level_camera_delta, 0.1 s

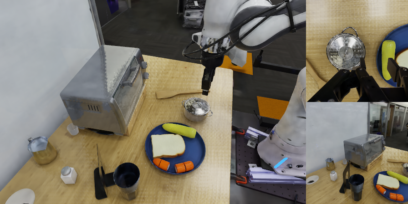R 206 439 548, 6 100 -2, -40 0 -92, 41. Camera 653, 0 68 74, 100 0 0

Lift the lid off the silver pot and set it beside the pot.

R501529539503517503501
